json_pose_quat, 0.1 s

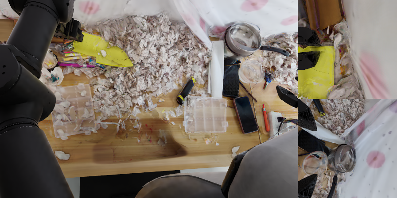R 372 -455 230, 75 30 -59, 36 -93 -1, 92. L 591 283 31, 25 -12 -96, -22 -97 7, 8. Camera 151 200 860, 23 -23 -95, -5 -97 22
{"right": {"position": [0.372, -0.455, 0.230], "rotation": [0.089, -0.876, -0.160, -0.447], "gripper": 0.092}, "left": {"position": [0.591, 0.283, 0.031], "rotation": [0.047, 0.985, -0.107, 0.130], "gripper": 0.008}}

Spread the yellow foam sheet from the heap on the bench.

{"left": {"position": [0.589, 0.281, 0.046], "rotation": [0.047, 0.985, -0.108, 0.129], "gripper": 0.000}}
